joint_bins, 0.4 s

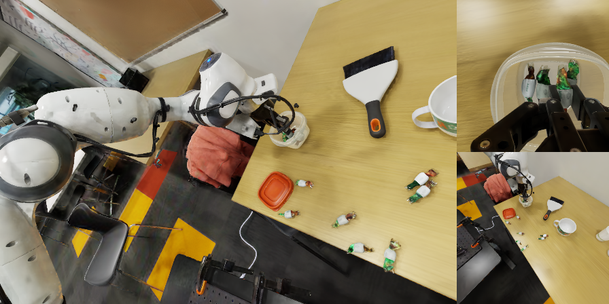R joints 8 47 -15 -100 17 145 8, 653 -62 54, 0 0 -100, 43 90 0, 19. Camera 239 -514 631, 37 72 -59, 26 -69 -67

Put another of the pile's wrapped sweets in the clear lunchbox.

136 108 119 114 126 121 145 134
